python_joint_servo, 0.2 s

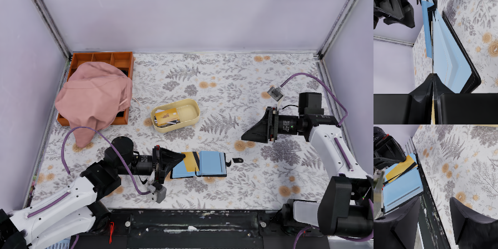R joints -4 73 48 -37 -76 -10, 231 -160 200, 20 96 -22, 59 -29 -75, 41. L joints -43 48 20 12 44 74, 157 39 187, 4 -98 -20, -44 16 -88, 0. Camera -173 8 964, 50 2 -87, 1 -100 -2
right.servo_j([-0.076, 1.279, 0.839, -0.648, -1.322, -0.181])
right.gripper.move(0.041)
left.servo_j([-0.750, 0.833, 0.345, 0.215, 0.773, 1.294])
left.gripper.move(0.000)

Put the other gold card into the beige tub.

right.servo_j([-0.080, 1.323, 0.828, -0.630, -1.399, -0.007])
left.servo_j([-0.777, 0.829, 0.367, 0.170, 0.785, 1.277])
